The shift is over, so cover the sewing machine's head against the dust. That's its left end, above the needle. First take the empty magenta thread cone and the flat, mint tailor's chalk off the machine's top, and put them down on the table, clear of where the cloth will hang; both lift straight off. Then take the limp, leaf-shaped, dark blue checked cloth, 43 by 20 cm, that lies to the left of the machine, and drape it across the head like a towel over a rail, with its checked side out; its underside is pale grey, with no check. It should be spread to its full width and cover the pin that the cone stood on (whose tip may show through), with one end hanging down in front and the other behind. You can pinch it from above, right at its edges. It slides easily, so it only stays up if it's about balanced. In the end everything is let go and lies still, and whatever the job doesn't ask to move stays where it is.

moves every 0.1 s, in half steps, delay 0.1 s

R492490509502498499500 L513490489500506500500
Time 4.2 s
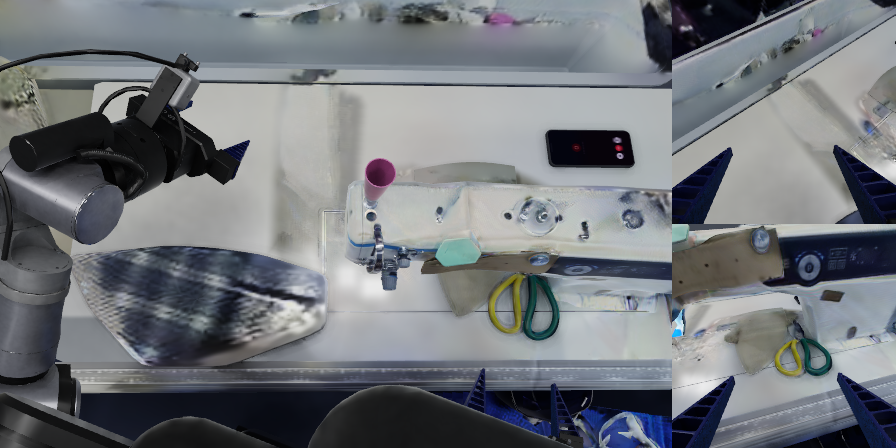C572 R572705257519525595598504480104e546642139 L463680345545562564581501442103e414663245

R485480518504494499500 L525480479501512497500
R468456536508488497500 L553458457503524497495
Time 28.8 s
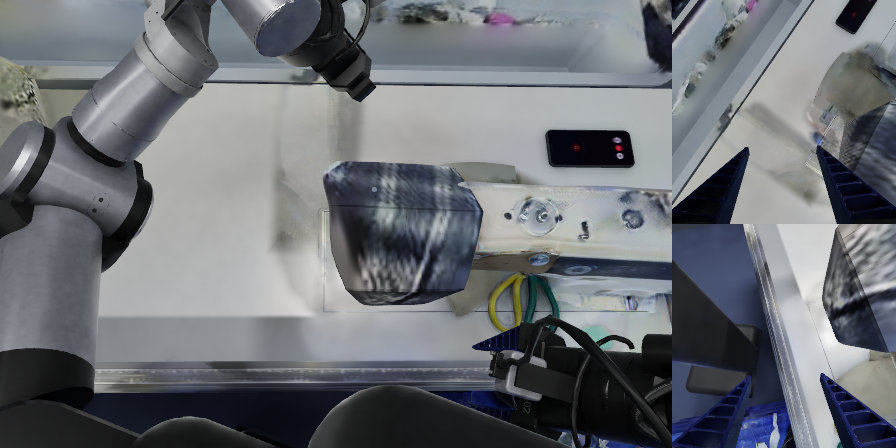C572 R547680256436576513522502597070e613635188 L511663355541587528558499418070e440626298

hold
hold
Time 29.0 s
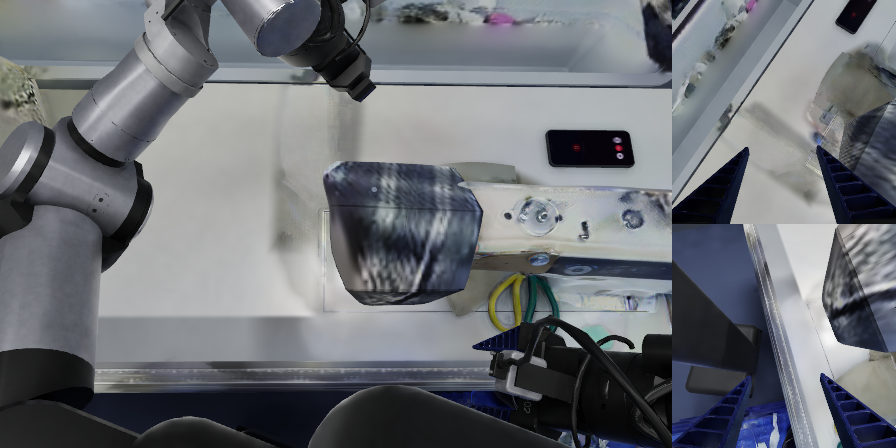C572 R547680256436576513522502597070e613635188 L511663355541587528558499418070e440626298

hold
hold
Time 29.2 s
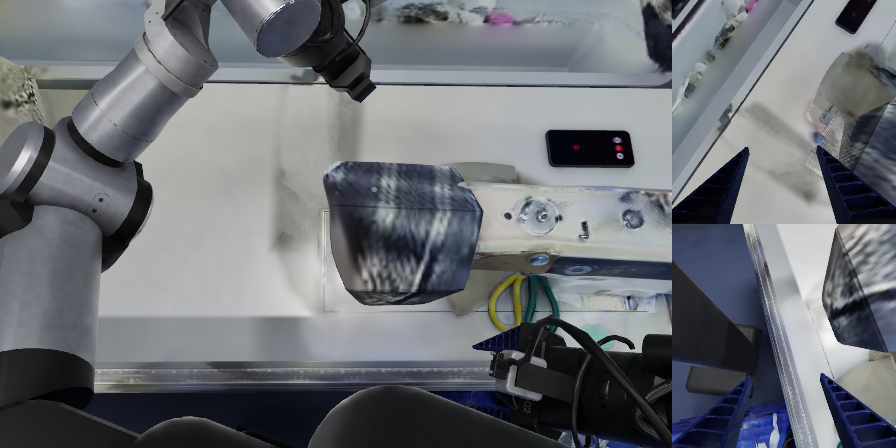C572 R547680256436576513522502597070e613635188 L511663355541587528558499418070e440626298

hold
hold
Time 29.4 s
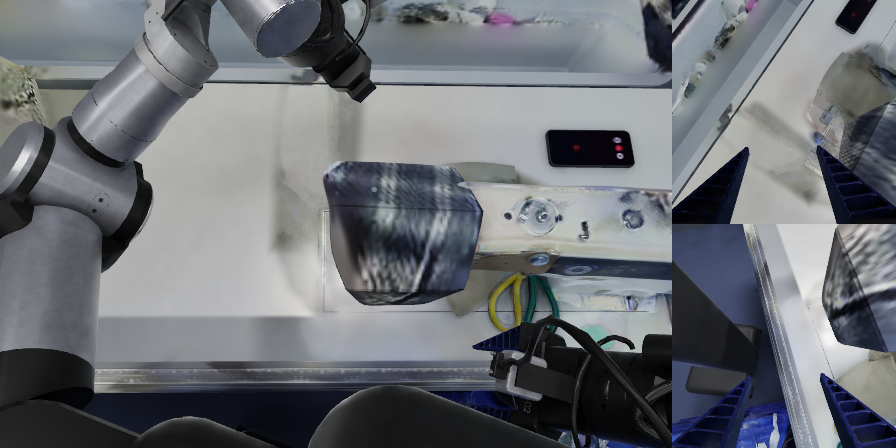C572 R547680256436576513522502597070e613635188 L511663355541587528558499418070e440626298

hold
hold
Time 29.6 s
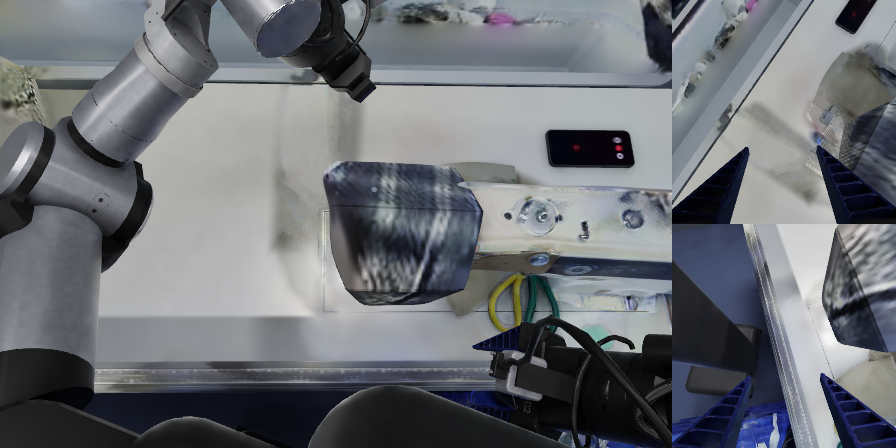C572 R547680256436576513522502597070e613635188 L511663355541587528558499418070e440626298

hold
hold
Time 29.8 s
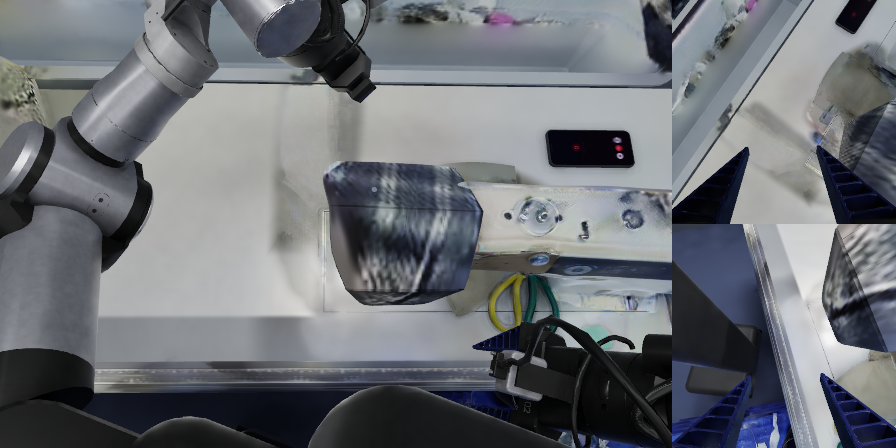C572 R547680256436576513522502597070e613635188 L511663355541587528558499418070e440626298

done
